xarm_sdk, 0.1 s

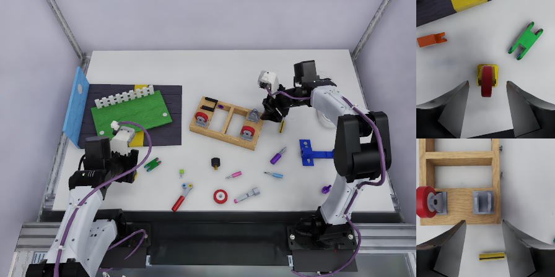R 401 -159 97, 27 72 -64, 94 -35 0, 49. L 198 295 65, 63 -15 -77, -25 -97 -1, 52. Camera -181 12 955, 48 2 -88, 1 -100 -2
right.set_servo_cartesian([400.6, -158.9, 97.1, 179.7, -50.2, 69.9])
right.set_gripper_position(485)
left.set_servo_cartesian([198.5, 294.9, 64.7, -179.1, -40.0, -14.9])
left.set_gripper_position(506)

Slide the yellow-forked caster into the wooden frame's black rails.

right.set_servo_cartesian([407.1, -143.0, 84.1, 179.7, -50.2, 70.4])
right.set_gripper_position(489)
left.set_servo_cartesian([198.5, 295.5, 39.1, -179.9, -39.9, -16.9])
left.set_gripper_position(495)
